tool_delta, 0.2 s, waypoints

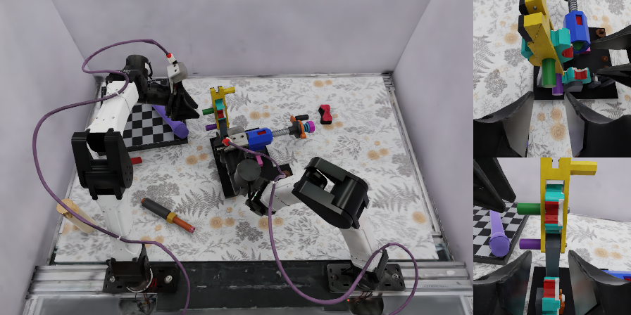R -49 789 557, -28 -16 95, 96 -2 28, 42. L -139 762 626, 92 37 15, 22 -15 -96, 38. Camera 963, -2 86 51, 100 2 0

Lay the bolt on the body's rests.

R500500500500500500501 L503506488500499500499
